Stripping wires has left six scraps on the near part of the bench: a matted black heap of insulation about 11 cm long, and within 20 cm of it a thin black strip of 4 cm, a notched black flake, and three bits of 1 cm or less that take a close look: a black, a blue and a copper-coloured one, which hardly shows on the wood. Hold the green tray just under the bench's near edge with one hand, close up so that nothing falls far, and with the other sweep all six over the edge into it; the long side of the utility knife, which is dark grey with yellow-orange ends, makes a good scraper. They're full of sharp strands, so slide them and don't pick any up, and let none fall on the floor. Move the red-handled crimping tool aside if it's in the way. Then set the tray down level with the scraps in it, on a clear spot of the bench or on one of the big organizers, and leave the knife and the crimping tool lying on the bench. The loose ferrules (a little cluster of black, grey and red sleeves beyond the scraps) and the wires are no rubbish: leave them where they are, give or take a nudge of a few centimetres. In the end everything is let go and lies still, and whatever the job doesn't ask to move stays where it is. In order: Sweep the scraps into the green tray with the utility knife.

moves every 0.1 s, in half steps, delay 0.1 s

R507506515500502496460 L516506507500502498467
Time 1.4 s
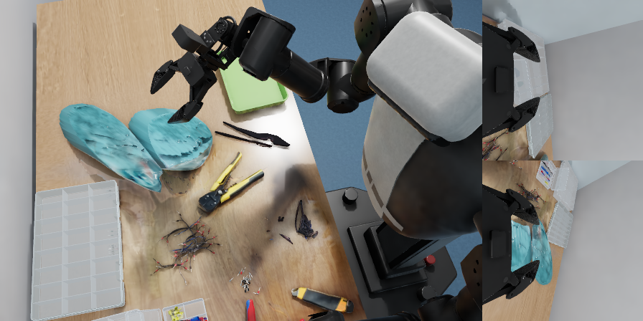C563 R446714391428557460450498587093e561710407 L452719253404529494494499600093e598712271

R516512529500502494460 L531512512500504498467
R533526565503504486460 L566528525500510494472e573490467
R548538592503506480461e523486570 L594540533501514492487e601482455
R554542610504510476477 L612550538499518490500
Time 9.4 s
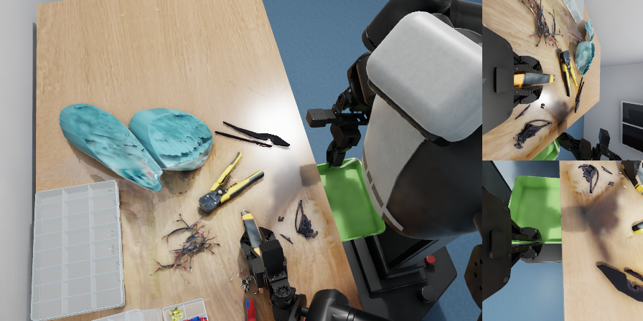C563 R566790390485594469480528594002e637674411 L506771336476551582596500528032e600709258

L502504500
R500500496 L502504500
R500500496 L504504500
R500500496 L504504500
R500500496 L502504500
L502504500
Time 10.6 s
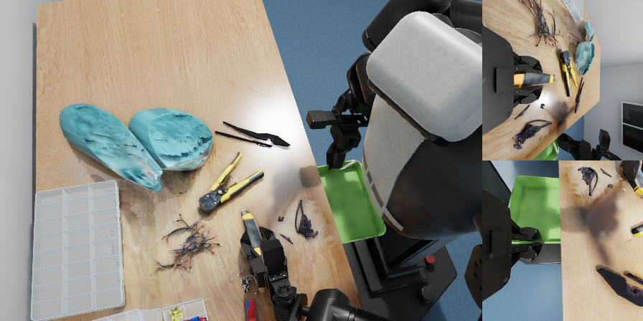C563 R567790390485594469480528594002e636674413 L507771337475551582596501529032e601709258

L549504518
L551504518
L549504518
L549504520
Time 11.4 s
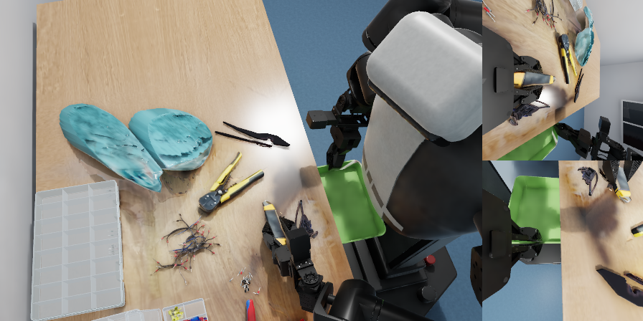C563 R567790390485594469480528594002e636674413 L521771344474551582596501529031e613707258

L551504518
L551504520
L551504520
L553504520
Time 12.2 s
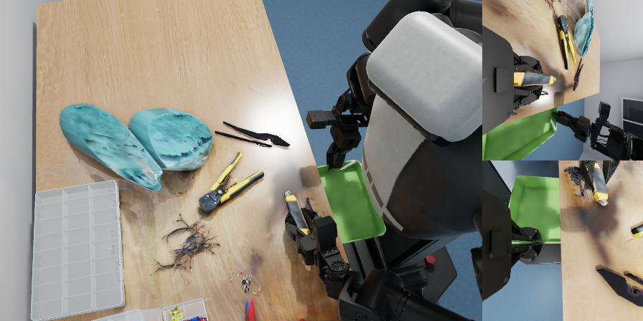C563 R567790390485594469480528594002e636674413 L537771351474551582596501529031e624704258

L553502520
L549502518
L549502518
L553502520
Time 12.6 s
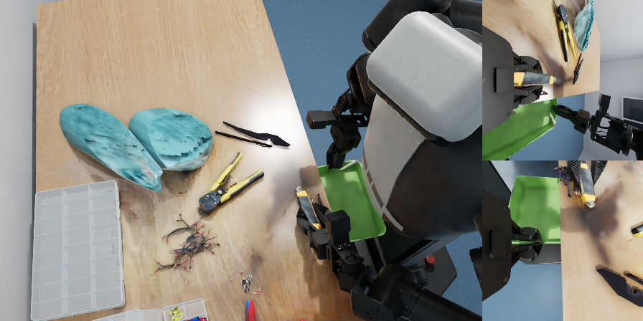C563 R567790390485594469480528594002e636674413 L545771354474551582596501529031e628702258

L551502520
L549502518
L545502515
L535502511
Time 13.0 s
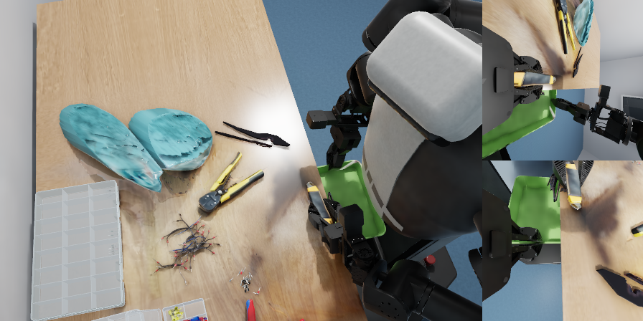C563 R567790390485594469480528594002e636674413 L553771358475551582596501529031e632700259

L529502508
L526502506
L525502508
L522502506
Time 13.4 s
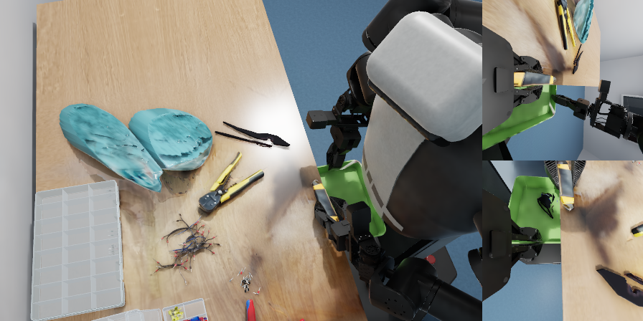C563 R567790390485594469480528594002e636674413 L556771359475551582596501529031e634699259

L516492503
L512482501
L506482502
L500488502
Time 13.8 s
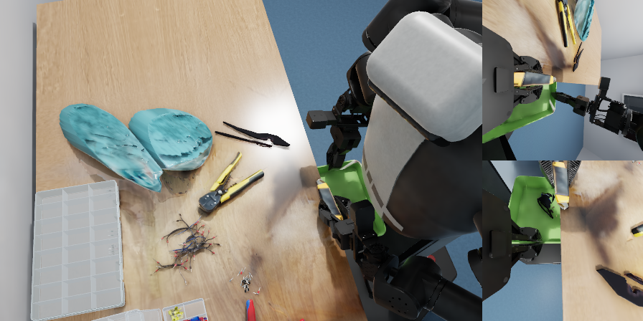C563 R567790390485594469480528594002e636674413 L558770359476552582596500529031e635698258

L500494500
L500494500
L500494500
L500494500
L500496500
hold
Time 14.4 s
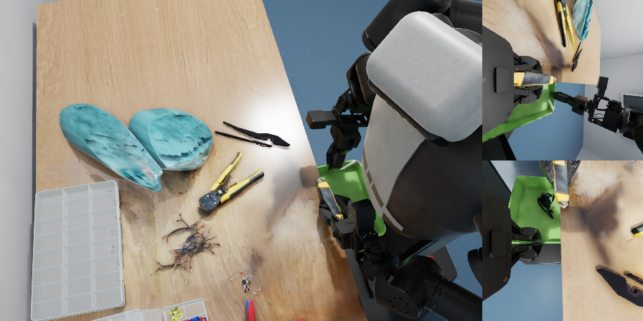C563 R567790390485594469480528594002e636674413 L558769359476551582596500528031e635698258

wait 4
L488494495
L476490492
L453492483
L441496480
L433498477
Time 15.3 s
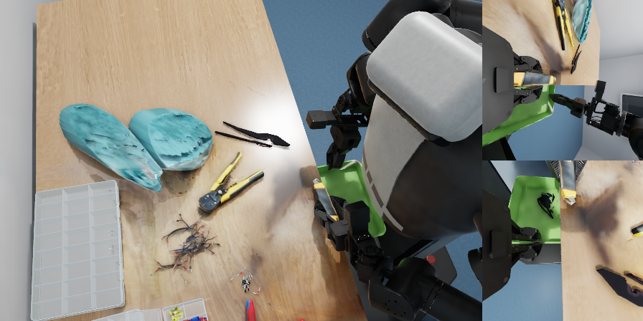C563 R567790390485594469480528594002e636674413 L552767357476551583596500528031e632700258

L438502475
L451504480
L465504487
L484502495
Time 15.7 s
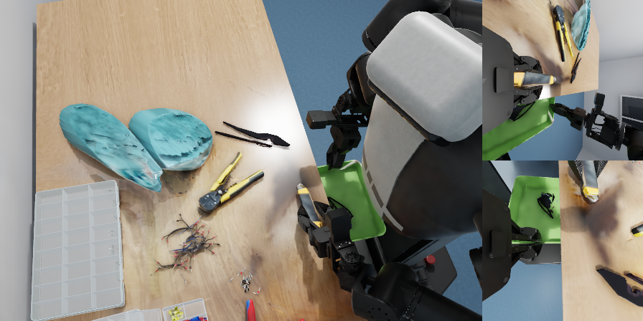C563 R567790390485594469480528594002e636674413 L543767353476551583596500528031e628702258

L492502497
L498502500
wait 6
R507502517 L500508500
R516502533 L500512500
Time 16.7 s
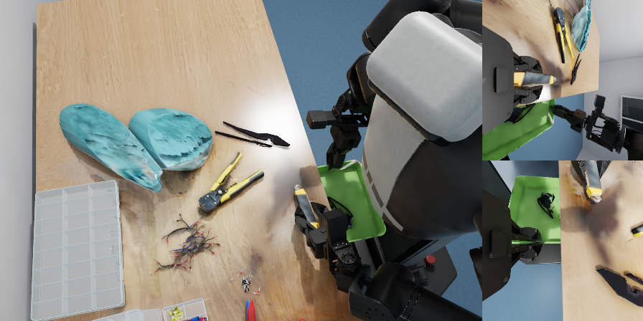C563 R567790390485594468479529594002e637672415 L542768353476552582596500528031e627703258

R537506577e502462550 L500514500
R550508606e501448566 L500512502
R549490632 L500510502
R535466629 L502508504
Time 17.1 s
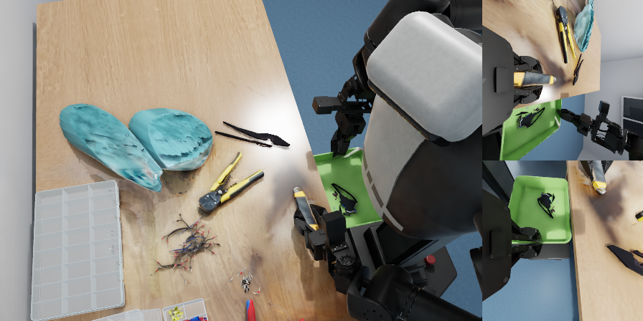C563 R574790407485593467480529593002e637664423 L541771353476552582596500528031e626703258

R505436621e496432560 L502504504
R490418612e490428561
R476408607
R476410605
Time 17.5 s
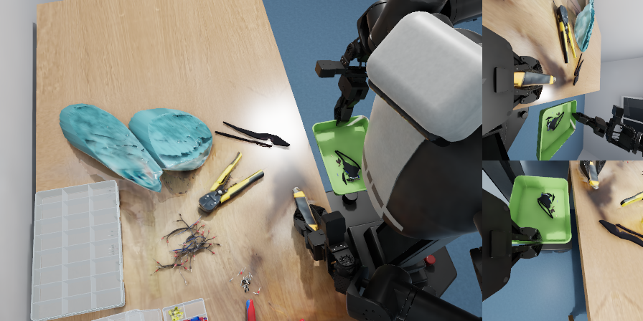C563 R573775428485593467480530593002e635653434 L541771353476552582596500528031e626703259

R454424605
R436438606
R407464596
R391484588
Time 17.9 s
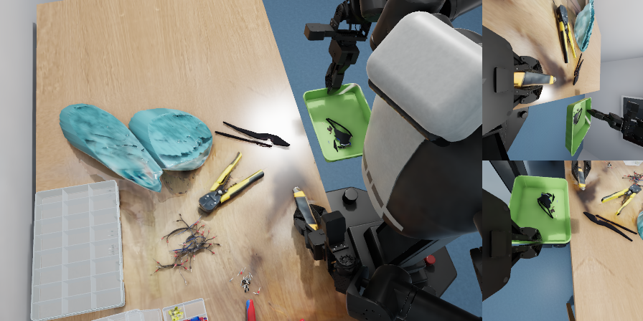C563 R564764445486594468480529594002e630649442 L541771353476551582596500528031e626704259

R380494578
R380496578
R380498576
R380498576
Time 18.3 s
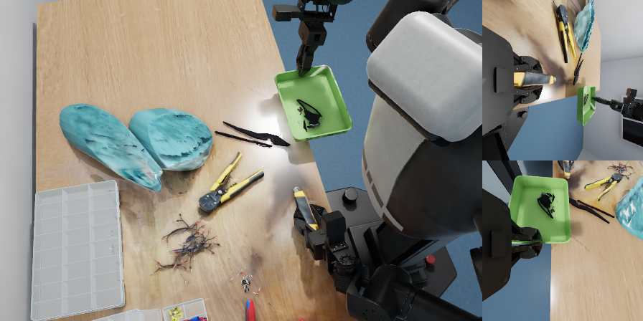C563 R541763460486594468480528594002e613657455 L541771353476551582596500528031e626704259

R384498574e391532540
R387500570e385526532
R385502570
R387500572
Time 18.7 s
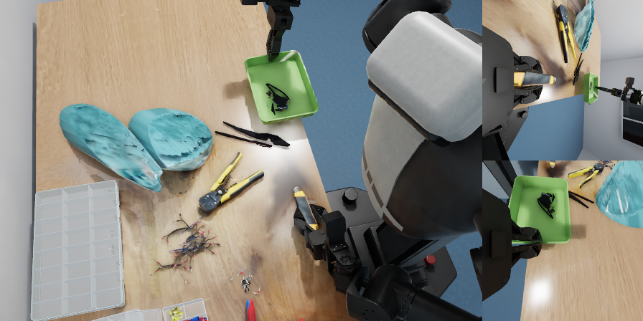C563 R515763477486594469479528594002e588662463 L541771353476551582596500528031e626704259

R409512560
R428526547
R466534526
R485534511
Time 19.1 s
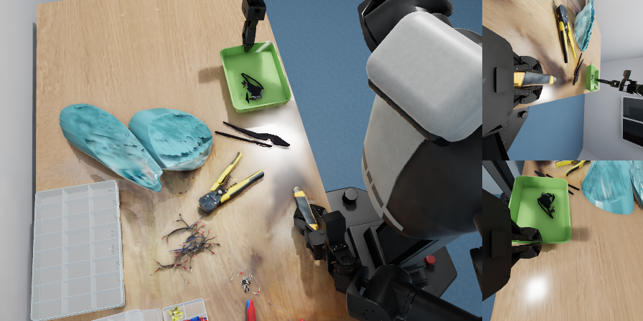C563 R501766486485594469479528594002e570662466 L541771353476551582596500528031e626704259

R498530500
R498522500
R500512500
R500504500
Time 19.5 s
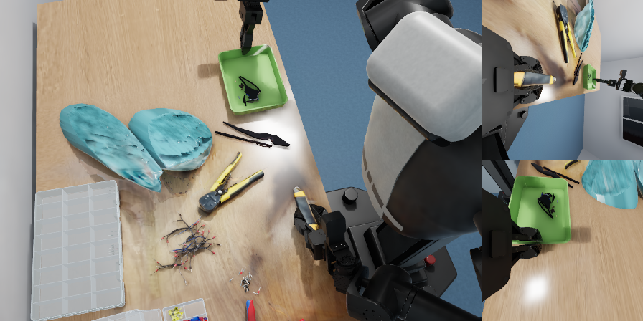C563 R500771487485594469480528594002e565665464 L541771353476551582596500528031e626704259

R502504500
R502504500
R502504500
R504504500
R504504500
R504504500
R504504500500500498535 L500500500500500500531
R504504500500500498535 L500500500500500500531
R502502502500500500529 L500500500500500500528
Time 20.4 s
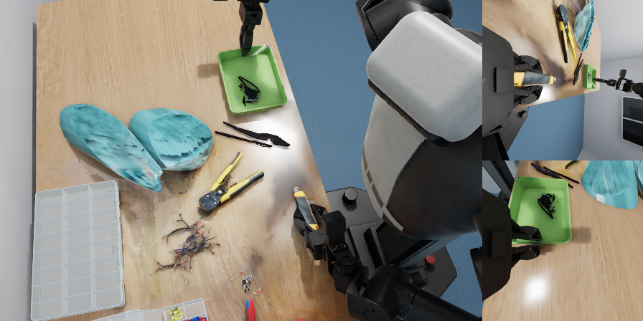C563 R500771486486594469480528594025e565665464 L542771353476551582596500528049e626704259

R500500502500500500512 L498500498500500500513
R500498500
hold
hold
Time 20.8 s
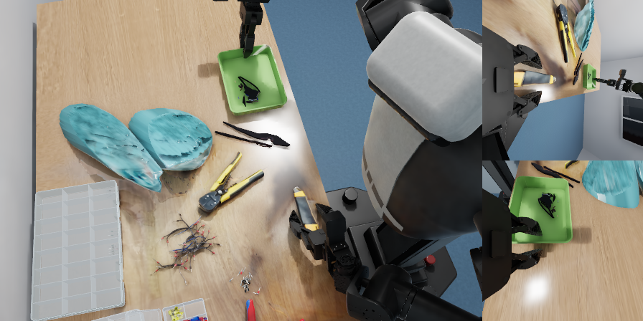C563 R500771487486594469480528594036e565665464 L542771353476551582596500528061e626703259

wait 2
R501480508 L498486498
R505460514 L500474500
R510430525 L488454497504500502500
R516410531 L478444494506500502500
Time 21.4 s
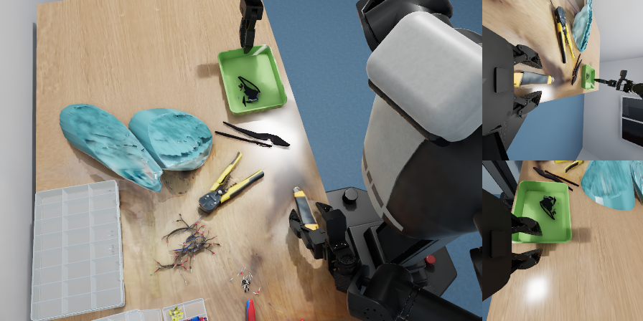C563 R501764489486594468480529594036e567661466 L541767353476550583596500528061e625703258

R512426529 L457452489512500505500
R509452521 L443464488516500505500
R505480508 L451484484510498505500
R502494502 L467490490506498504500
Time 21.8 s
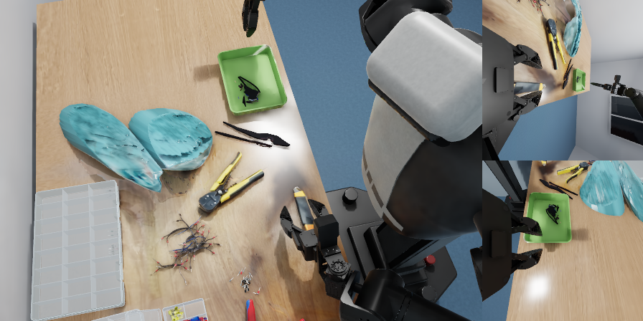C563 R503752493486594469480528594036e570656468 L532759351474542587596500528061e623704257

L486496497
L494498498
hold
hold
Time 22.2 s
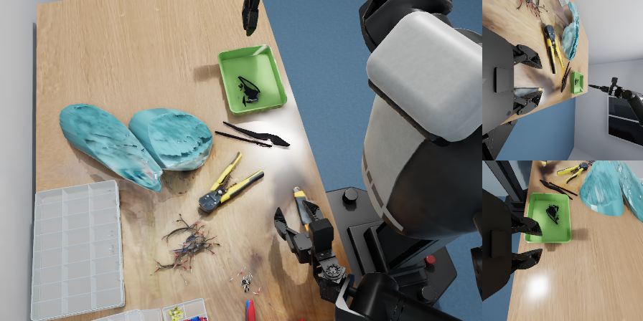C563 R503752493486594469480528594036e571655468 L530758351474541587596500528061e621705257

hold
hold
hold
hold
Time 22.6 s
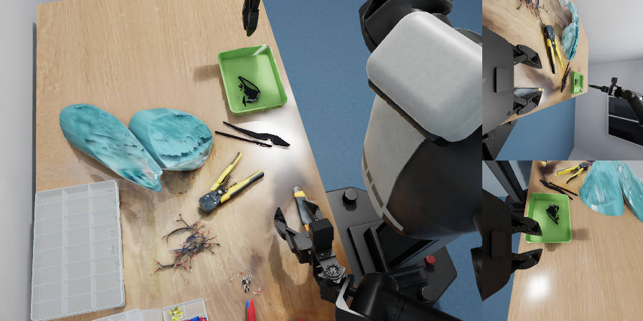C563 R503752493486594469480528594036e571655468 L530758351474541587596501528061e621705257

hold
hold
hold
hold
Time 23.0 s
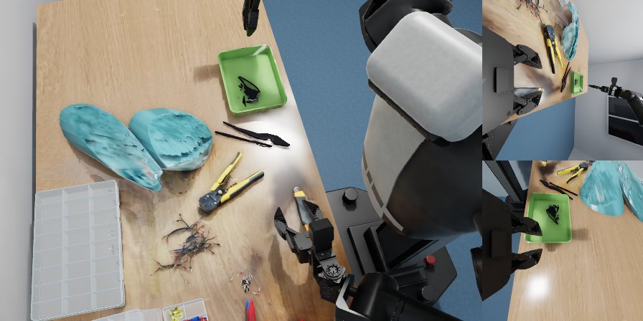C563 R503752493486594469480528594036e571655468 L530758351474541587596500528061e621705257

hold
hold
hold
hold
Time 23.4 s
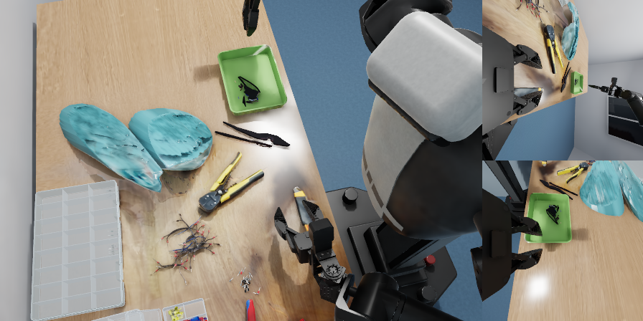C563 R503752493486594469480528594036e571655468 L530758351474541587596500528061e621705257

done
